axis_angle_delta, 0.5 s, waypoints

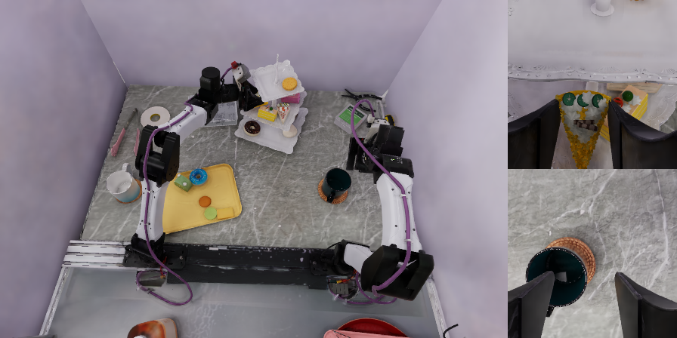R 292 -344 173, 64 -2 -77, -4 -100 -1, 63. L 538 -16 195, 34 -94 -9, -94 -34 4, 44. Camera -161 -13 972, 46 1 -89, 4 -100 1

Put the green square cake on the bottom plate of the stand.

right gripper: 6.2
left position: 0.9 -0.3 -0.1; rotation: -0.20 -0.74 0.64 3.3; gripper: 5.9
